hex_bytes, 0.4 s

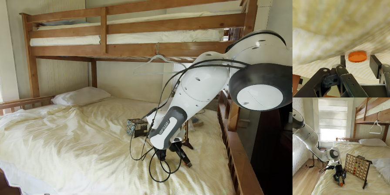R 240 485 692, 61 79 4, -16 8 98, 45. Camera 594, 1 20 98, 100 -4 0

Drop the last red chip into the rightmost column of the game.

7DF8027DB7FB83181FFFF
